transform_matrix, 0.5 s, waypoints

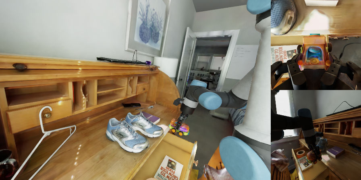R 361 -229 207, 17 -1 -98, -4 -100 0, 69. Camera 258 460 571, 55 -80 -24, -81 -58 10
matrix: 0.984 -0.044 0.174 0.361 -0.043 -0.999 -0.008 -0.229 0.174 0.001 -0.985 0.207; gripper: 0.069

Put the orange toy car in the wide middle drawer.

matrix: 0.985 0.000 0.174 0.342 0.000 -1.000 -0.001 -0.202 0.174 0.001 -0.985 0.201; gripper: 0.029
